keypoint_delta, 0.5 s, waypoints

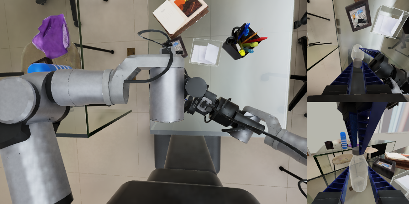R -33 686 -29, -89 0 45, 45 0 89, 52. L -32 626 -29, 0 100 1, 99 0 11, 28. Camera 757, -16 98 -13, 99 16 0

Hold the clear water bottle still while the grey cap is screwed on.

R500500500518501537482501464 L500503500465501480534501519
